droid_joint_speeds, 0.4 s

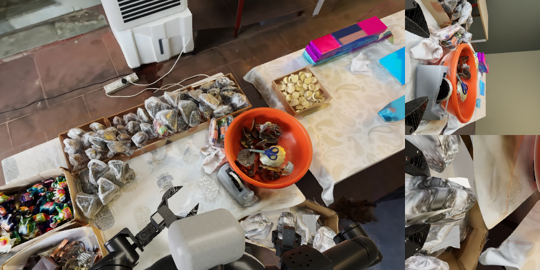R joints -46 -62 142 -107 -77 -50 -65, 192 -392 -31, 56 -31 -77, -24 -95 20, 69. L joints 13 50 -40 -115 20 -13 2, 341 30 178, 66 -74 -14, -75 -66 -6, 92. Camera 40 10 1389, 42 -3 -91, -5 -100 1

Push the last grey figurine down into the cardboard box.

[0.05, 0.06, -0.02, 0.08, -0.05, -0.03, 0.04, 0.69, 0.00, 0.00, 0.00, 0.00, 0.00, 0.00, 0.00, 0.00]
